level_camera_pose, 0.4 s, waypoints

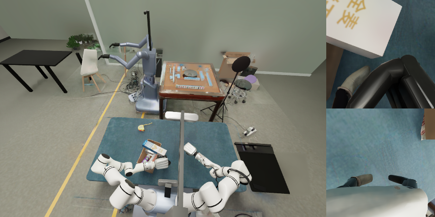R 208 1109 480, -21 97 15, -80 -26 54, 32, tips -5 98 117, -26 125 142, -27 78 76, -41 81 68, -55 74 64. L 28 1083 387, 26 89 38, 97 -23 -11, 30, tips 7 92 120, 32 118 144, 26 76 79, 40 79 71, 54 82 57. Camera 1252, 1 74 67, 100 -1 0
R552777370479597515420474554032t500500500i500500500m500500500r500500500l500500500 L507771347526589538597477489030t500500500i500500500m500500500r500500500l500500500

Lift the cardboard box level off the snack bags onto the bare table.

R550776368478596515420473553038t500501499 L504756345526588539597477489040t500499501i500502501
